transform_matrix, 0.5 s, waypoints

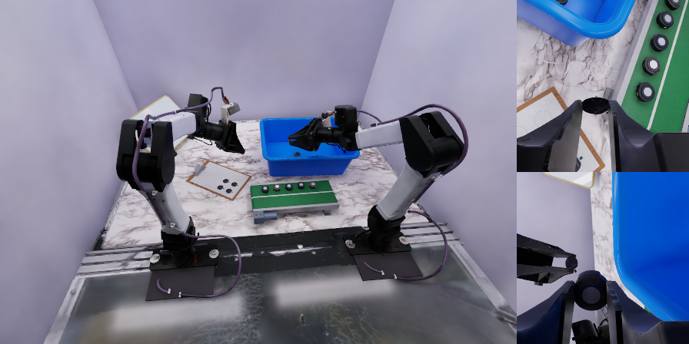R 344 -81 183, 55 79 -28, -3 -32 -95, 27. L 311 118 180, 21 -88 -43, -87 -37 33, 22. Camera -386 112 710, 73 -6 -68, -8 -100 0
right matrix: 0.832 -0.026 0.554 0.344 -0.533 -0.316 0.785 -0.081 0.155 -0.948 -0.277 0.183; gripper: 0.027
left matrix: 0.451 -0.867 0.211 0.311 -0.304 -0.372 -0.877 0.118 0.839 0.331 -0.432 0.180; gripper: 0.022

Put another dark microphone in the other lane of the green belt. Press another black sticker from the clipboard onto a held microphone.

right matrix: 0.826 -0.026 0.563 0.306 -0.562 0.038 0.826 -0.032 -0.043 -0.999 0.017 0.225; gripper: 0.015
left matrix: 0.062 -0.998 0.020 0.296 -0.136 -0.029 -0.990 0.094 0.989 0.058 -0.137 0.240; gripper: 0.012
